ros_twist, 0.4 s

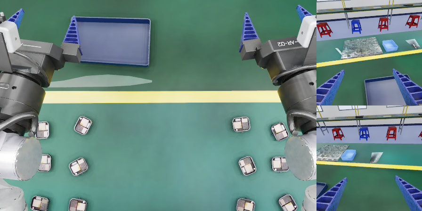R 539 -214 211, 95 16 -27, 16 -99 -2, 103. L 533 232 211, 96 -12 -27, -13 -99 -2, 103. Camera 300 5 709, 11 1 -99, 0 -100 -1

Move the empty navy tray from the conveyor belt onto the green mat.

right_twist: {linear: {x: -0.056, y: 0.002, z: -0.041}, angular: {x: -0.07, y: 0.34, z: 0.04}}
right_gripper: {position: 0.092}
left_twist: {linear: {x: 0.002, y: 0.005, z: -0.069}, angular: {x: 0.00, y: 0.36, z: 0.08}}
left_gripper: {position: 0.072}
